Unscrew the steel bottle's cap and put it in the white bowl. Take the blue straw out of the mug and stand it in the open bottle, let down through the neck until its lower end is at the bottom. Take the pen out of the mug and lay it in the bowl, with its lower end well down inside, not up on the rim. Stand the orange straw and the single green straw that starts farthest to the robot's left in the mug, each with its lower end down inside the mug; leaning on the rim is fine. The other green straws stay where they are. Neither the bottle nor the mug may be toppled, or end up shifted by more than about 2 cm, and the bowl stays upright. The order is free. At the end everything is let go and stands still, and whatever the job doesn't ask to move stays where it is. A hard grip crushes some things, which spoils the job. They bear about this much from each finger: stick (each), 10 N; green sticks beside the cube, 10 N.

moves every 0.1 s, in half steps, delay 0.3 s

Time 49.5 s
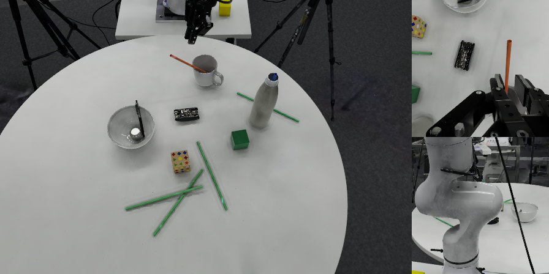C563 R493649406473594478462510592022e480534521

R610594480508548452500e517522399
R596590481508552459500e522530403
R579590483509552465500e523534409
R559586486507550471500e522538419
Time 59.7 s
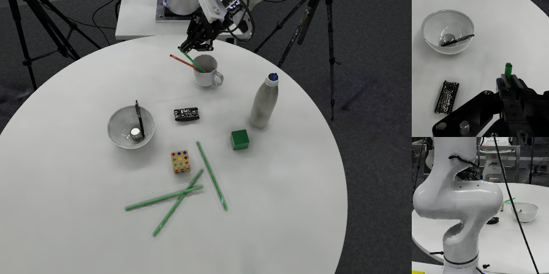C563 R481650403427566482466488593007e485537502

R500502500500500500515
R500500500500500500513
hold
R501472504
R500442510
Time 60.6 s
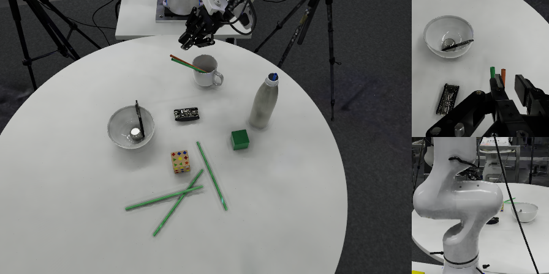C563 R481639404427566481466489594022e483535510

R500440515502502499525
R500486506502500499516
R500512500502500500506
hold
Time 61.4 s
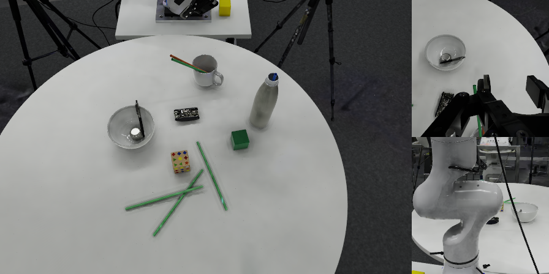C563 R481619409427566482467488594050e480534522

hold
hold
hold
hold
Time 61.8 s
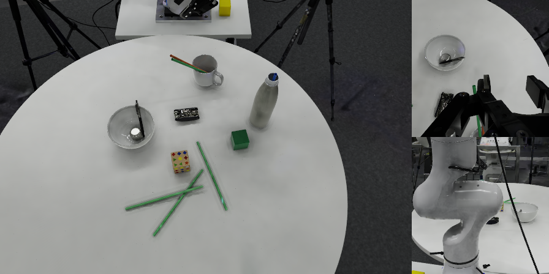C563 R480619409427566482467488594050e480534522

hold
hold
hold
hold
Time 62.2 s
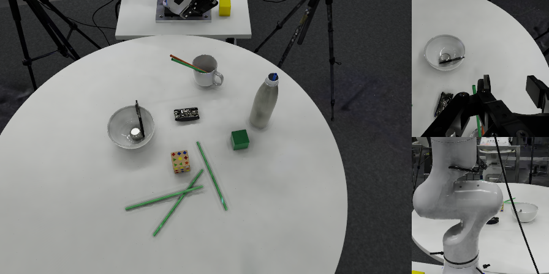C563 R481619409427566482467488594050e480534522

hold
hold
hold
hold
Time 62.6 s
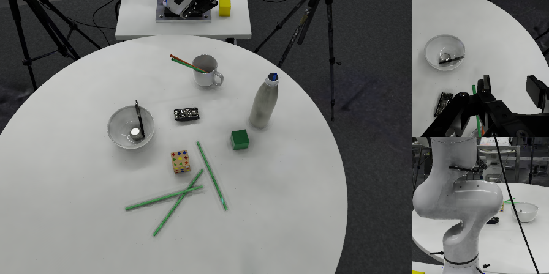C563 R481619409427566482467488594050e480534522

done
